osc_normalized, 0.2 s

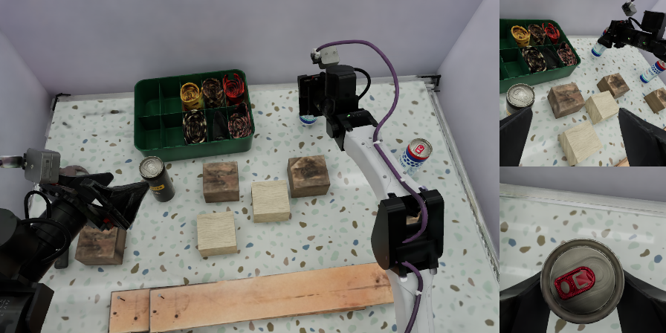R 666 -147 107, 85 22 -47, 24 -97 -1, 53. L 314 218 316, 90 -42 -11, -34 -85 39, 85. Camera 49 -7 872, 47 2 -88, 2 -100 -1

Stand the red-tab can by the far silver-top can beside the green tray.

[0.003, -0.001, 0.006, 0.004, 0.007, 0.003, -0.78, 0.000, 0.000, 0.000, 0.000, 0.000, 0.000, -1.00]
